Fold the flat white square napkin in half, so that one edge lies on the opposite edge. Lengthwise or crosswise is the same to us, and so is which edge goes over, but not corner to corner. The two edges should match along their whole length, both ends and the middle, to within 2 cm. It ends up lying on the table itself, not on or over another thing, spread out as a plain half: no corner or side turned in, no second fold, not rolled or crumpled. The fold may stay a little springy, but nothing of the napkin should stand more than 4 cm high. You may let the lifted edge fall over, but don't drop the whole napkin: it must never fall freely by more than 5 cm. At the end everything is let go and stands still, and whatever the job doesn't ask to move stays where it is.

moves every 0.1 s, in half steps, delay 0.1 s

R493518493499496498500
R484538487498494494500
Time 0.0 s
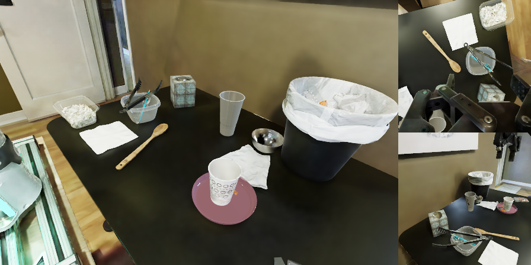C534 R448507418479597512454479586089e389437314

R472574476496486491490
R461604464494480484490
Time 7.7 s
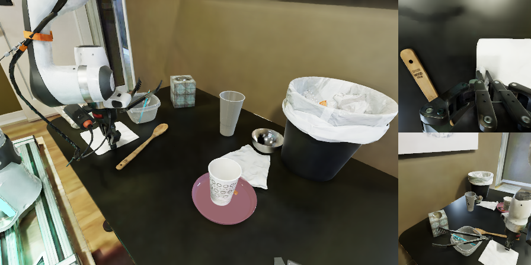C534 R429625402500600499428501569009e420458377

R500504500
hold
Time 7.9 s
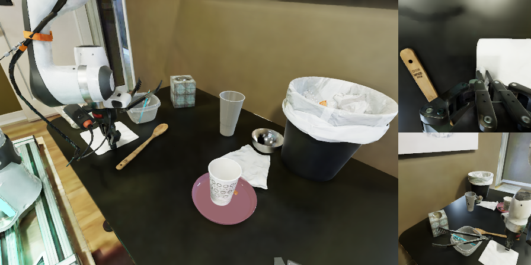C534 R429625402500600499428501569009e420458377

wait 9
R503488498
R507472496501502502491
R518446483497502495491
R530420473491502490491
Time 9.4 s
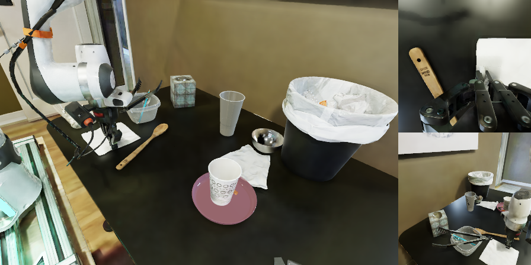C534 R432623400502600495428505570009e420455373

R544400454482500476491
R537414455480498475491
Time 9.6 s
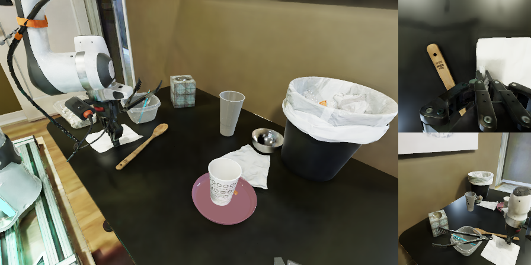C534 R435617397507599490429512569009e419450367

R520432469480500475491
R507444486479502473491
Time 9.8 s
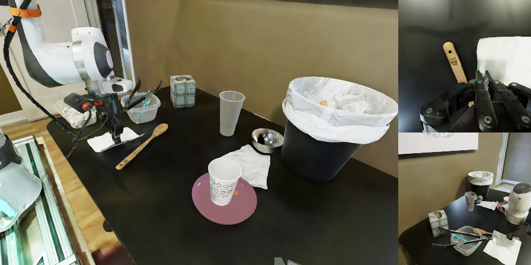C534 R438612394514598483429522567009e416446361

R485454510477502470491
R474460532475502464491
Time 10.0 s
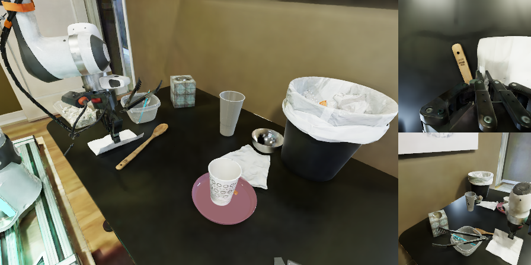C534 R438610392519595477430530565009e413444360

R460468551474502462491
R453474563475504464491
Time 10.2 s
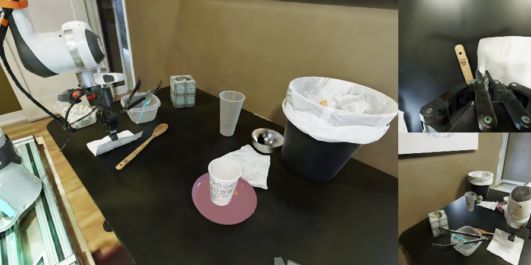C534 R435608394526592472432538562009e410444361

R451492567479504468491
R454506567482504473491
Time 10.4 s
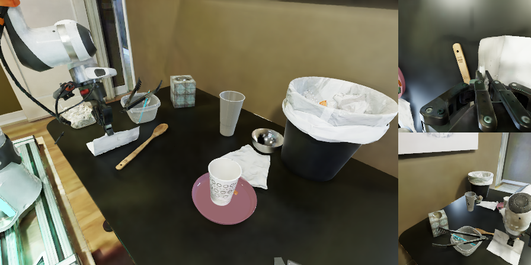C534 R430606399535587465436549558009e405446364

R457522565489506481491
R460534563494506487491
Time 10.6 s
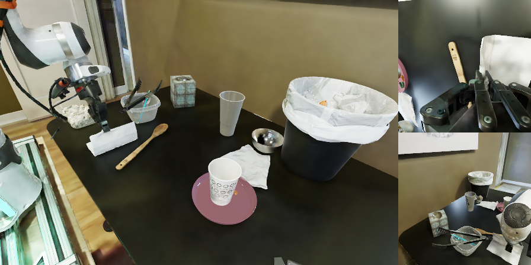C534 R425608403538584462437554556009e403449369

R462538562501506494491
R463536559506506498491
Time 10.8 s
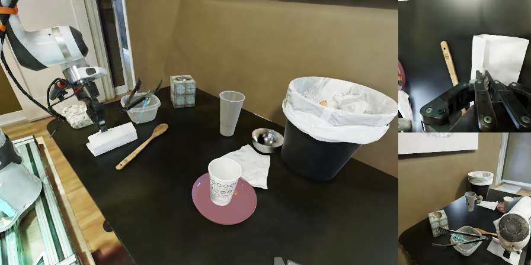C534 R421611407539583461438555555009e401453374

R466530554511506502491
R466524554514506507491
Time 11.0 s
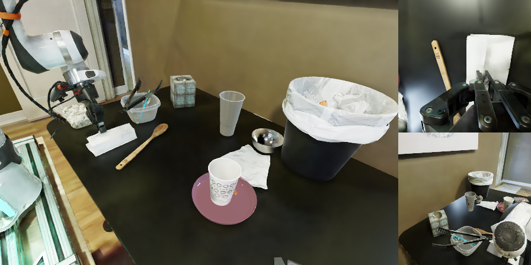C534 R419615410538584461437554556009e400455377

R471520546519506511491
R473516542523508516491
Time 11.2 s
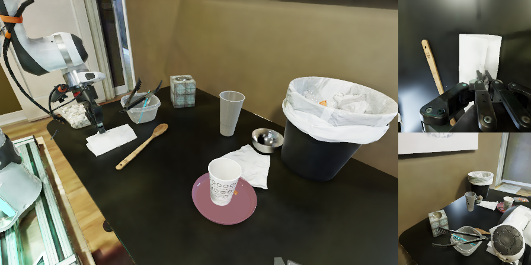C534 R416617413536586464436550558009e400457379

R480514535525508519491
R485512524527508523491
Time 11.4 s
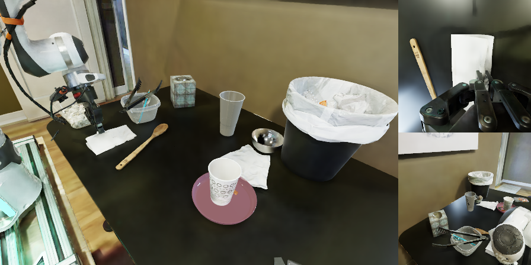C534 R414619416531590469434544561009e401457380

R492506513523506520491
R494502506520504518491
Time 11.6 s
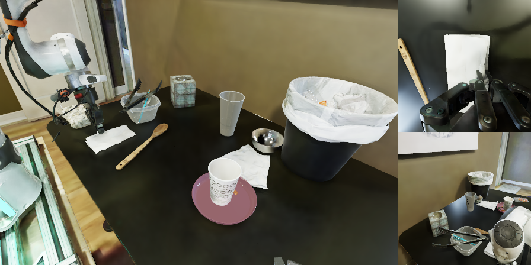C534 R413621418526593474433537564009e402458380

R499494503513502513491
R502488503510500508491
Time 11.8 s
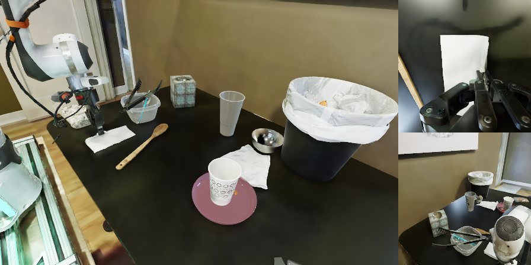C534 R412623418522595477432532566009e404458380

R502484503507500503491
R502482503
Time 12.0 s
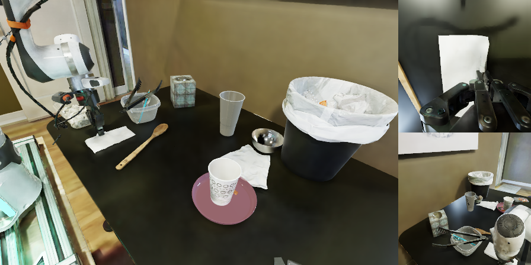C534 R412623418521595478432530567009e404458380

R502482503
R502482503
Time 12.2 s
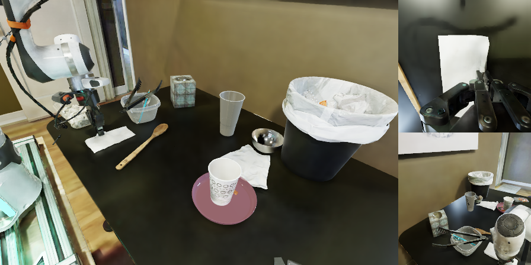C534 R412623418520595478432530567009e404458380

R504482502
R504482499
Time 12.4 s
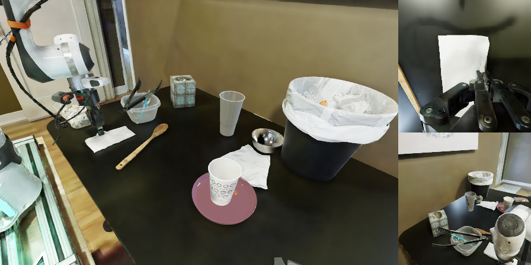C534 R412622418520596479431530567009e404457379

R504486499
R502490499
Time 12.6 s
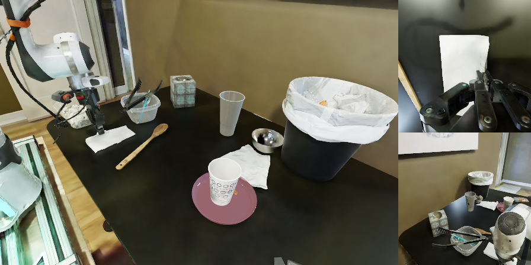C534 R413621419520596479431529567009e405456378

R499496498
hold
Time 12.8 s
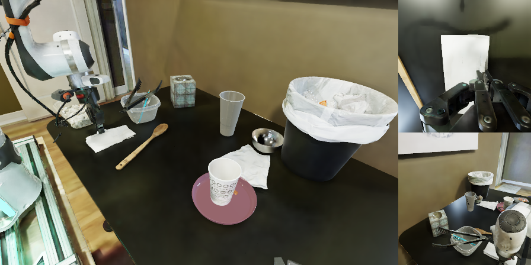C534 R413620418520596480431529567009e405456377

hold
R498504501
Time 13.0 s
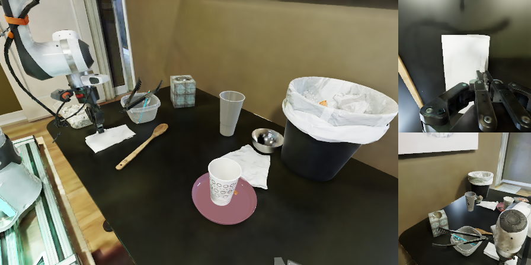C534 R412620418520596480431529567009e405455377

R501504502
R501504502
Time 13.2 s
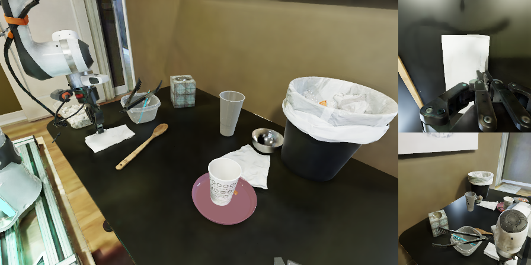C534 R412620418520596480432529567009e405455377

R501504502
R501504502
R501504502
R501504502
R501504502
R501504502
R501504502
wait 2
R501502504
hold
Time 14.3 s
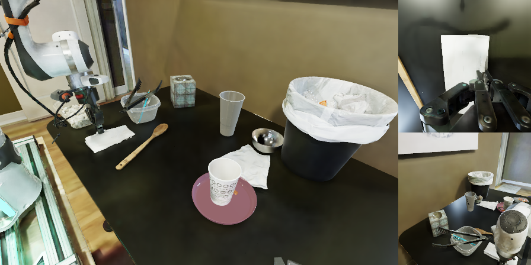C534 R412621418520596479432529567009e405456378

hold
R500500500500500500517
